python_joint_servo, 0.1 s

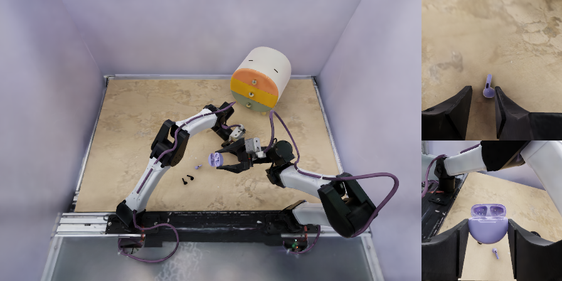R joints 31 74 22 71 -66 2, 174 -22 225, -12 98 13, 97 9 24, 49. L joints -40 147 120 -57 67 85, 296 -127 31, -56 -74 -38, -79 61 -3, 31. Camera -156 15 951, 49 -1 -87, 0 -100 1
right.servo_j([0.534, 1.289, 0.379, 1.231, -1.145, 0.035])
right.gripper.move(0.049)
left.servo_j([-0.695, 2.558, 2.092, -0.986, 1.166, 1.486])
left.gripper.move(0.031)

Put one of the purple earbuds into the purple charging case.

right.gripper.move(0.007)
left.servo_j([-0.699, 2.578, 2.088, -0.991, 1.158, 1.482])
left.gripper.move(0.029)
